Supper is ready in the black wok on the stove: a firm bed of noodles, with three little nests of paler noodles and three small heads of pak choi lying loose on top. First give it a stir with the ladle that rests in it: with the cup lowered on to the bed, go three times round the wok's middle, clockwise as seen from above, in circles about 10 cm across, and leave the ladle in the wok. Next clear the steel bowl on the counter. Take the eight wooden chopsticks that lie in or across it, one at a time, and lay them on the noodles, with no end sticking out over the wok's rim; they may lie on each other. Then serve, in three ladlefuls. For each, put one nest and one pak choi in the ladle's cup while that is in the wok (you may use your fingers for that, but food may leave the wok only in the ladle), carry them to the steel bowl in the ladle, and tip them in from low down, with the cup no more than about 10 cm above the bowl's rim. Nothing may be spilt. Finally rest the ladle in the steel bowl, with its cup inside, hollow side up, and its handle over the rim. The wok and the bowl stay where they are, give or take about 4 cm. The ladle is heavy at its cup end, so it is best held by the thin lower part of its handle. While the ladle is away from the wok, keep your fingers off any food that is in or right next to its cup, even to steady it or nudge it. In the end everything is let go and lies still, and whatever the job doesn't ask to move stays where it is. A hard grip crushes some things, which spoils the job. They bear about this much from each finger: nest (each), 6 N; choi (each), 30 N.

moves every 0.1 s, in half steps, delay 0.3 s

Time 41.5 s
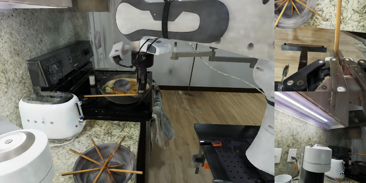C524 R504569396497599510500490600007e584512299

R494486575493510499493
R492490576494508500493
R492496579494508500493
R491500581494508500493
R488506584496508501493
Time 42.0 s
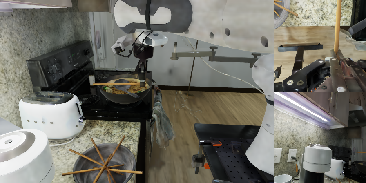C524 R506566414499599511511489599007e573510308

R487512585497508503493
R485514584497506503493
R487520582496506504493
R484524582496506504493
R482528581497508506493
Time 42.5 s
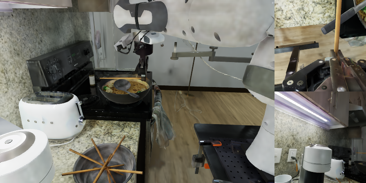C524 R508568432502599513519487597007e563510318

R479528581496508507493
R477530581497508509493
R475530579497508509493
R475530582497508509493
R475530582499510510493
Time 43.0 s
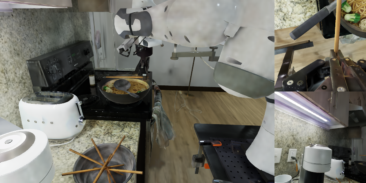C524 R510573449506599515525484595007e555511329

R475530585499510510493
R475530585499510510493
R477532586500512508493
R477532586500512508493
R478534588501514507493
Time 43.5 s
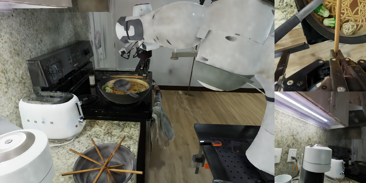C524 R511579466507598516531482593007e548513343

R479534589503514508493
R478536591504514507493
R480540592503514506493
R480542592504514504493
R480544592504512504493
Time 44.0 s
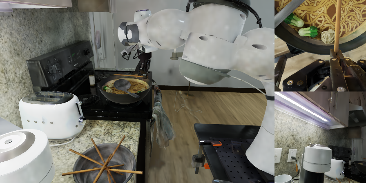C524 R512584483506598518538481591007e544515357

R479554584504512504493
R479558572503510506493
R478552551503508506493
R476552530501506507493
R475550514500504506493
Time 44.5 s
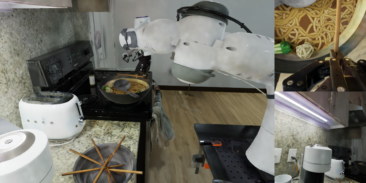C524 R513591499508598520544479587007e542520370

R475548506500504506493
R477542503500502506493
R480538503500502506493
R482534504501502507493
R482530504501502507493
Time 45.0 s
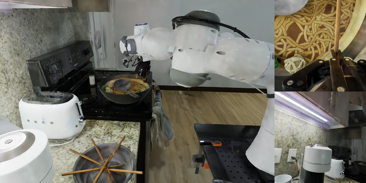C524 R513599503509598520546478586007e542525375

R482530504499504507493
R483530503499504507493e501502510
R483526503499504507493
R483520503499502507493
R483512500499502507493
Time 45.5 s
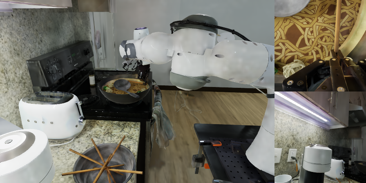C524 R513603503509597521546478586007e541527375

R482508499499502507493
R482506499499502507493
R482506499499502507493
R483506497499502507493
R487504499497502506493
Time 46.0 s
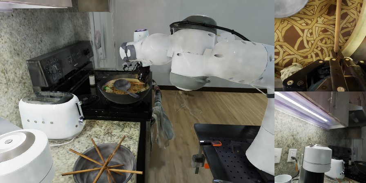C524 R513605504509597521546477586007e541527376

R493502499
R496498499
R496498499
R497498497
hold
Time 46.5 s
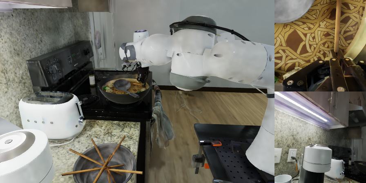C524 R511606504507598520547479586007e541528376

hold
hold
hold
hold
hold
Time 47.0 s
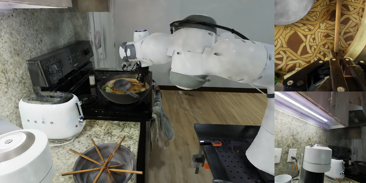C524 R510606504506598520548480586007e542527377

R501500499501500499515
R501500499501500499515
R501500499501500499515
R501500499501500499505
hold
hold
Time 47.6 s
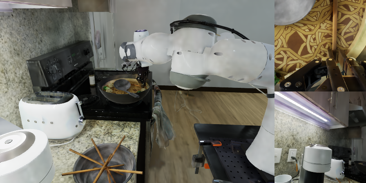C524 R510606504506598520548480586019e542527377

hold
hold
R503500500
R506500500
R507500501
R500454486500496500500
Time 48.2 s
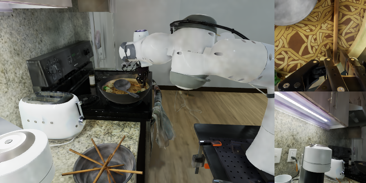C524 R510606503506598520547480586022e541527376

R496410470500492500500
R485396441497484500500
R477402410493476501500
R475430394489472503500
R478456388487470502500
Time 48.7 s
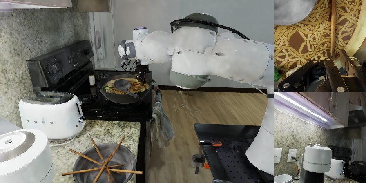C524 R509598502506597523546477586022e542524373

R482474393489468500500
R485478395492468500500
R485478398492468500500
R484474400493468501500
R481470400492466503500
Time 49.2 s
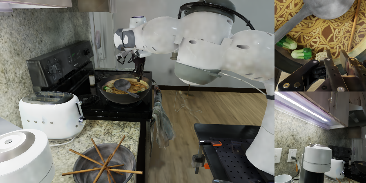C524 R502589486502598520533481592022e543517361

R481468400492466503500
R482468401492466503500
R482470401492466503500
R481472400493468504500
R482474401493468504500
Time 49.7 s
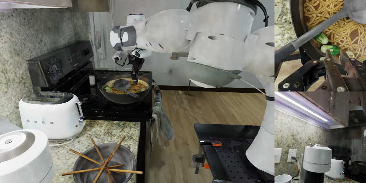C524 R497586466498598518513483598022e547513346

R484478400494468503500
R484482400494466503500
R485484401496466504500
R485488404496466504500
R487488405496466507500
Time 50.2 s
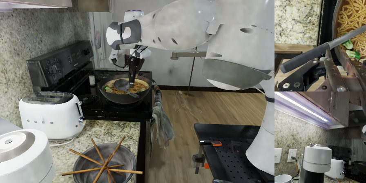C524 R492584450494599515498485599022e552509335

R484490408497468509500
R481490408499468510500
R478490405497468511500
R477490407497468511500
R477490407497468511500
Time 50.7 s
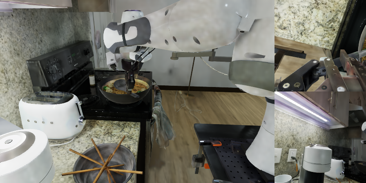C524 R489585431492599512479487597022e560507324

R475490408499466513500
R474488410499466513500
R475488408499468513522
R475488408500468511522
R474488410500468511519
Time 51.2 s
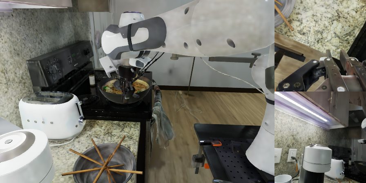C524 R486587411488599510460486590022e569506313

R474490410499468513509
R471492410499468513500
R472496411499468513500
R471500410500468511500
R470506411500468511500
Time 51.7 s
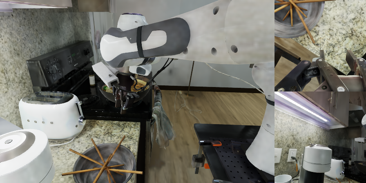C524 R483588395484598508446484583044e578506306

R470508411500468511500
R468512413502468513500
R467514414502468513500
R467516417502468513500
R467518417503468511500
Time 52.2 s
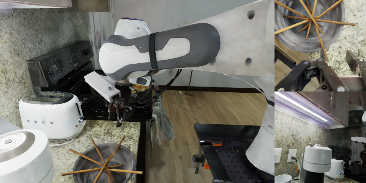C524 R479591377479598506432482571044e585507301

R465518418503468511500
R463518418503468511500
R458516417504468513500
R455516417504468513500
R453518417506468514500
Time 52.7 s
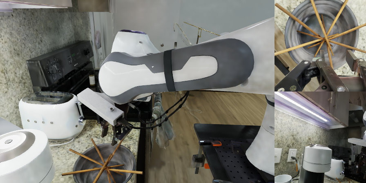C524 R476598358475597502420478556044e592508297

R453520420507468513500
R453524420507470513500
R453526423510470513500
R451534433510472513500
R453540442509476511500e489542489
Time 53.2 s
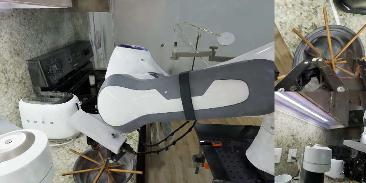C524 R472603342471596499413474542044e595510295

R459530468507482510500e484534493
R462534488506488508500
R462534499504492507500
R460536506503494506500
R462526507503494506500
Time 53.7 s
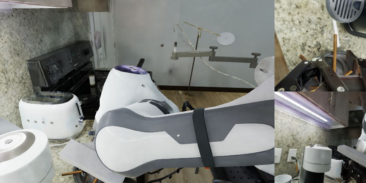C524 R469611329467595498409469529044e596515292

R463522509503496506500
R463520509501496507500
R466518509500496506500
R468518507500496506500
R468518510501496504500
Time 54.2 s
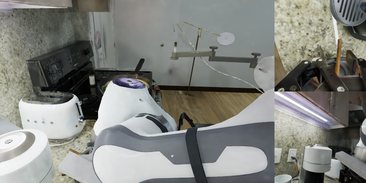C524 R467617328467594498409469528044e594518292

R468518510503496506500
R469518509503496506500
R469512509503496506500
R472506509503496506500
R470502510500496506500
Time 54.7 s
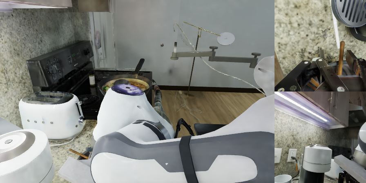C524 R466621328467594498409469528044e593520292

R472498509500496506500
R472498509500496506500
R473498510501496504500
R477500509
R485500507
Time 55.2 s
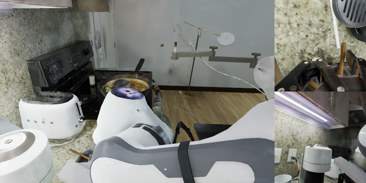C524 R466622328467594498409468528044e592521292

R492500503
hold
hold
R503498497
R504498499
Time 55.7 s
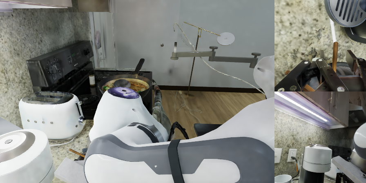C524 R462622330465594498409467526044e590523293

R504498499
R504498499
R504498499
R504498499
R504498499
R503498500
R504498501
R503498503
R503498503
R503498503
R504500501
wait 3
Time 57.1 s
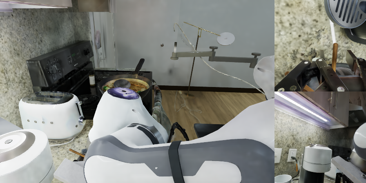C524 R462621329465594498409467526044e590523292

hold
hold
hold
R500500500499500501460
R500500500499500501460
R500500500499500501460
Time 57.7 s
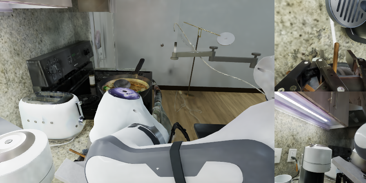C524 R463622329465594499409467526044e590523292

R499500499500498500469
R499500499500498500479
R499500499500498500489
R499500499500498500493
R499500499500498500493
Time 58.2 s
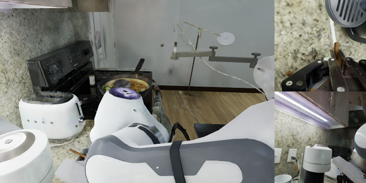C524 R463622329465594498410467527007e590523292

R499500499500498500493
hold
hold
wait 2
R503454514507500499493
R507408530514500497493
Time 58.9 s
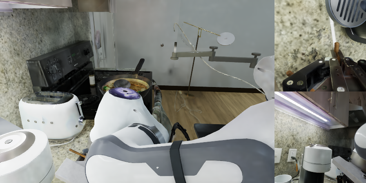C524 R463622329465594498409467526007e591522292

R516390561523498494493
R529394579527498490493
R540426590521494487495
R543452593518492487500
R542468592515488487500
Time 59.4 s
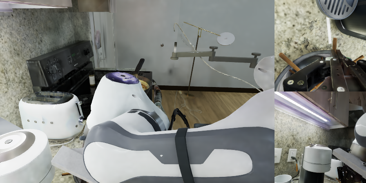C524 R462608336465593507409464520000e592521292

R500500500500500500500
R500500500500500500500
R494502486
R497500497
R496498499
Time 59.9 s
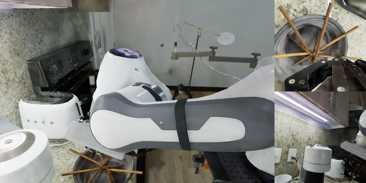C524 R466602347468594513407466514000e593518292

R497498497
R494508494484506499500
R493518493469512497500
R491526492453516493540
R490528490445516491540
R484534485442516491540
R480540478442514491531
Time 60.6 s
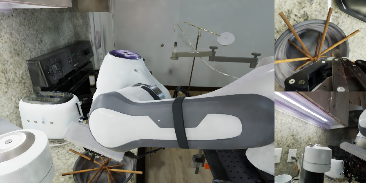C524 R466605347469595506407468520003e590516295

R479548473456508493522
R480550475470504496513
R483546475482502499500
R487544476489500497500
R490540482493500499500
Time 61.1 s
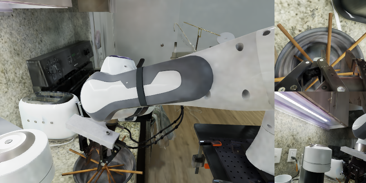C524 R465612347473595483409480535042e580510302

R489534489
R487532499
R487530504
R487532507
R486534509
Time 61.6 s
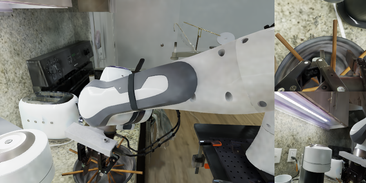C524 R464619342474593476408484537044e576511304

R486534509
R486528511
R487524513
R489520514
R490518513
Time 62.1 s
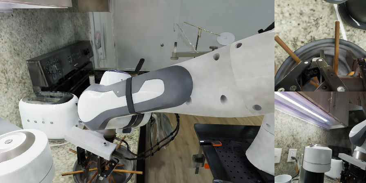C524 R463621341474593474408484537044e575512304

R490518513
R492516511
R493512507
R496506504
hold
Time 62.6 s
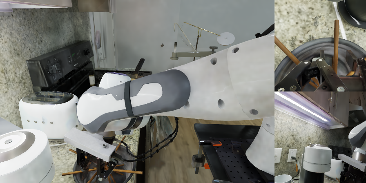C524 R463623342473593475409484537044e575513304

hold
R501496499
R501496499
R501496499
R501496499
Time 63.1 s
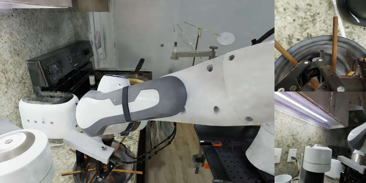C524 R462624343473594477409483537044e574515304

R501496499
R501496499
R501496499
R501496499
R501496499
R501496499
R501498499
R503498497
R503498497
R503498497
R503498497
R503498497500500500460
R504500499500500500460
R503500500501500499460
R503500500501500499469
R504500501501500499479
R504500501501500499489
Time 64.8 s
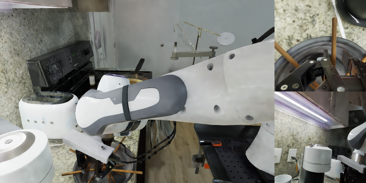C524 R461624343473593476409483537021e574515304

R503500503501500499493
R503500503501500499493
R503500503501500499493
R503500503
hold
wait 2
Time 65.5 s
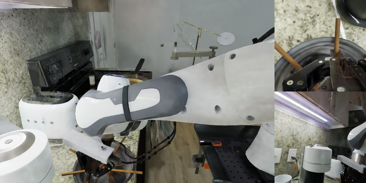C524 R462624343473594477409483537007e574515304

R507456515507500499493
R512410531516500496493
R519388558521496493493
R529386573524492490493
R533412580518486490493
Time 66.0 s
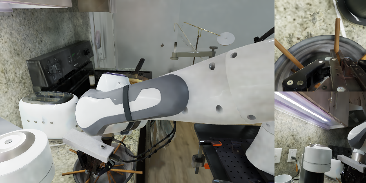C524 R462620346474595482409482536007e575513304

R533438583513482490493
R529458579510480490493
R525466578506476491493
R519466578503472491493
R515464576501470493493
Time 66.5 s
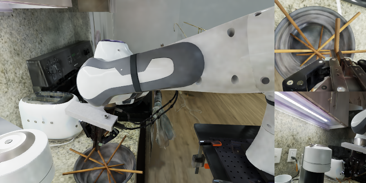C524 R467602362480598495406482529007e578508305

R512462576499468493493
R510460575499468493493
R510458572497468494493
R508458572497468494493
R505458572497468494493
